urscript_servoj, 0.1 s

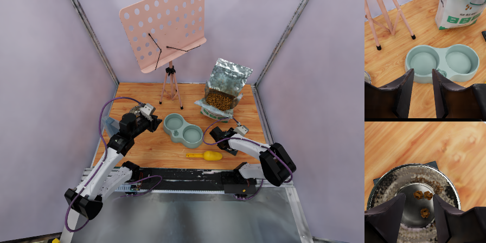R joints 36 74 33 -45 56 84, 219 -299 52, 52 -65 -55, -77 -64 2, 45. L joints -23 42 41 -15 13 4, 251 155 250, 77 -59 -26, -61 -79 0, 30. Camera -177 9 941, 51 2 -86, 2 -100 -1
servoj([0.6312, 1.2965, 0.5701, -0.7816, 0.9806, 1.4609]) # right
rq_move(121) # right
servoj([-0.4087, 0.7294, 0.7200, -0.2616, 0.2353, 0.0636]) # left
rq_move(164) # left

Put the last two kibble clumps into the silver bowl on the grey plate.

servoj([0.6422, 1.1755, 0.6508, -0.9289, 0.9825, 1.4200]) # right
rq_move(123) # right
rq_move(165) # left
